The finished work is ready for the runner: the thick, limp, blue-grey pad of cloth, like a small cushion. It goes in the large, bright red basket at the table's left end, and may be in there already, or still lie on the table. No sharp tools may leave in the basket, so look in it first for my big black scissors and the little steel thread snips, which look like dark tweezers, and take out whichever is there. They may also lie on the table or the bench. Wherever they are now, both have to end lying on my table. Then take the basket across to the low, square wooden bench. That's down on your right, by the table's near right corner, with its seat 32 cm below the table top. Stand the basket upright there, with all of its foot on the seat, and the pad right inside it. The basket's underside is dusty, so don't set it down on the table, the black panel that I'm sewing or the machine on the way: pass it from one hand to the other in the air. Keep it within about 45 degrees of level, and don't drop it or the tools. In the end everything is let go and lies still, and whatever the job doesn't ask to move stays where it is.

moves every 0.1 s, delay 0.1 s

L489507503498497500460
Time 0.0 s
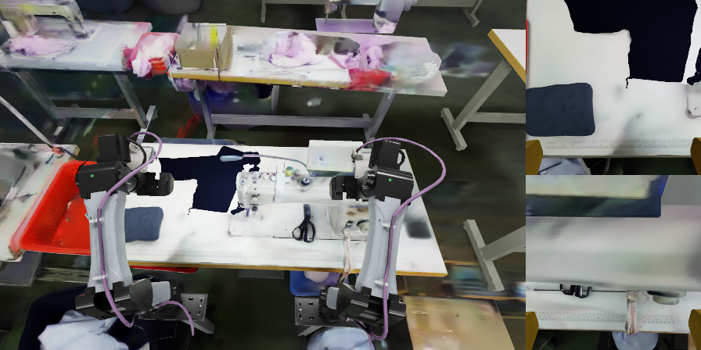C556 R565669354501588548600499500093 L419669360501587549600502496093

L477514505497495500460
L457528510494490499475
L442537514493488498495
L435542517493488498500
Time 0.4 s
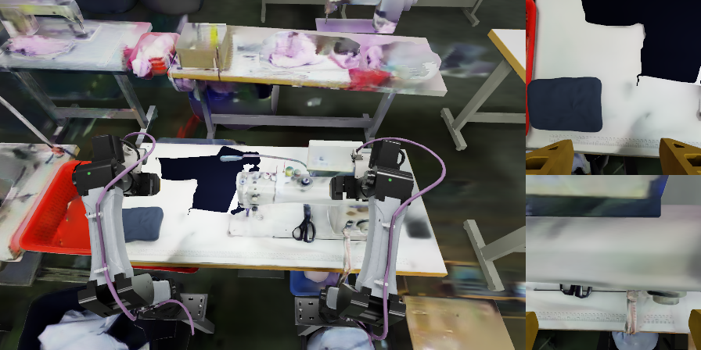C556 R565669354501588548600499500093 L410674360497590544600501505051

L435542519495489497500
L437541519497490497500
L437540518498490497500
L437542517499490498500
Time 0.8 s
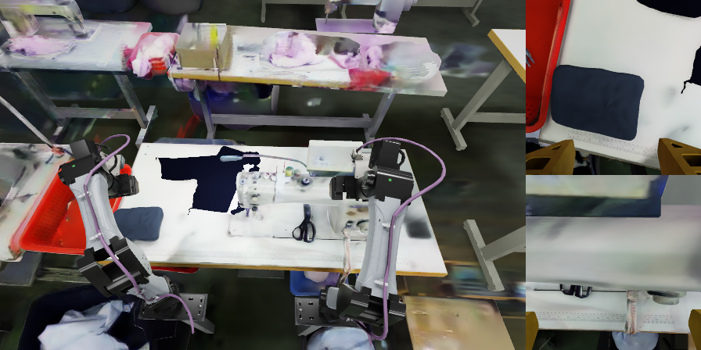C556 R565669354501588548600499500093 L387689365491594534597501522050

L437543516499490498500
L435543515500490499500
L434543514500490500500
L431541514501490501500
